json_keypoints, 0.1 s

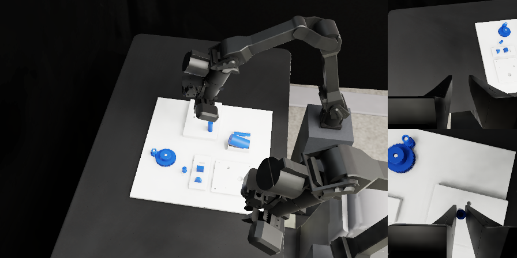R 426 -172 84, 36 7 -93, 18 -98 0, 9. L 265 270 294, 56 -7 -82, -14 -99 -1, 22. Camera 321 694 1096, 8 -61 -79, -99 -13 0
{"right": {"points": [382.2, -180.2, 195.5, 423.4, -157.7, 84.1, 428.7, -186.2, 84.1]}, "left": {"points": [197.3, 278.3, 392.7, 261.7, 249.1, 293.5, 267.5, 290.5, 293.9]}}

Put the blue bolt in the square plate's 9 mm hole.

{"right": {"points": [382.6, -180.5, 195.5, 424.2, -160.7, 84.1, 428.5, -183.8, 84.0]}, "left": {"points": [197.4, 278.2, 392.6, 261.9, 249.4, 293.4, 267.6, 290.2, 293.9]}}
